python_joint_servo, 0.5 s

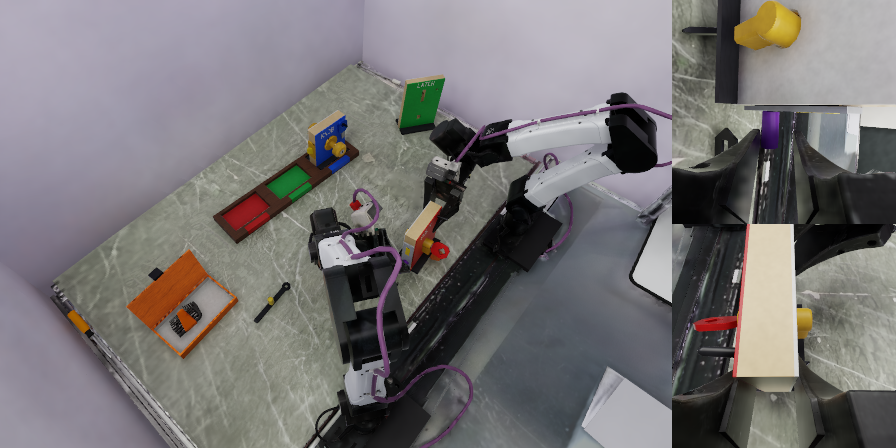R joints 20 62 27 -21 -67 -48, 142 -93 122, -11 94 -31, 99 9 -7, 30. L joints -35 96 50 -30 64 14, 133 27 93, -42 -80 -42, -61 -9 79, 30. Camera -47 446 939, 36 -41 -84, -75 -67 0
right.servo_j([0.356, 1.079, 0.479, -0.359, -1.170, -0.840])
right.gripper.move(0.030)
left.servo_j([-0.615, 1.679, 0.875, -0.522, 1.118, 0.240])
left.gripper.move(0.030)

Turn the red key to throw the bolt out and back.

right.servo_j([0.356, 1.082, 0.479, -0.359, -1.170, -0.840])
right.gripper.move(0.000)
left.servo_j([-0.575, 1.646, 1.036, -0.837, 1.045, 0.502])
left.gripper.move(0.032)
